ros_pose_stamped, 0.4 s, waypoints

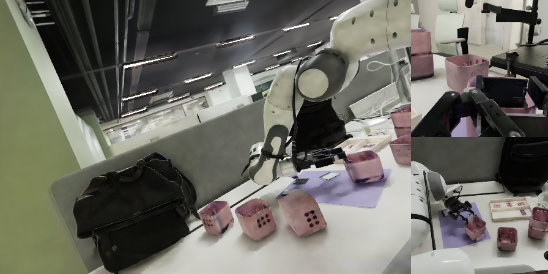R 475 -44 113, -70 -72 1, -72 70 0, 53. Camera -83 600 399, 95 -30 -7, -31 -88 -36
pose: {position: {x: 0.4750, y: -0.0435, z: 0.1129}, orientation: {x: 0.274, y: -0.647, z: 0.277, w: 0.655}}
gripper: {position: 0.0533}

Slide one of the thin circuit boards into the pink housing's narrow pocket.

pose: {position: {x: 0.4740, y: -0.0452, z: 0.0996}, orientation: {x: 0.275, y: -0.648, z: 0.277, w: 0.653}}
gripper: {position: 0.0136}
